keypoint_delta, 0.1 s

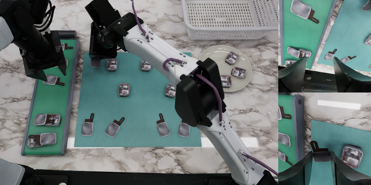R -139 645 424, -44 81 40, 90 43 12, 34. L -238 557 303, -3 98 18, 95 -3 31, 52. Camera 704, 1 92 40, 100 -1 0

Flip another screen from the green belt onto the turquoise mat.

R495520503514508502496498498 L493516505496504496489498489
